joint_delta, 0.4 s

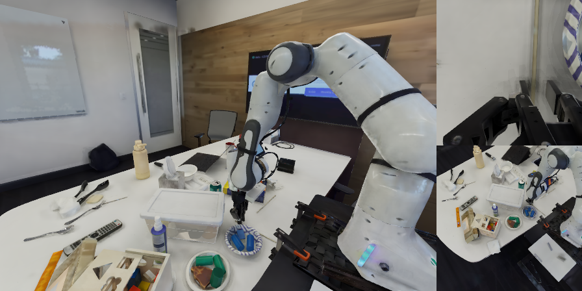R joints -5 47 0 -131 -7 168 -5, 427 -31 24, -18 -1 -98, -8 100 1, 26. Camera 85 557 621, 61 -72 -32, -76 -65 3

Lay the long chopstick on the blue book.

R508523495516500508506499
